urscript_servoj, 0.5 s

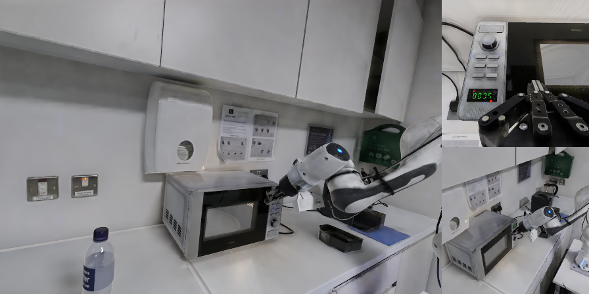R joints -18 -19 58 -136 -34 159 70, 480 369 209, 72 3 -70, -3 100 1, 0. Camera -119 960 484, 86 -51 -10, -50 -86 10
servoj([-0.3144, -0.3345, 1.0063, -2.3715, -0.5987, 2.7731, 1.2252])
rq_move(255)

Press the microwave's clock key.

servoj([-0.6635, -0.6667, 1.2038, -2.6452, -0.7341, 3.2437, 1.4641])
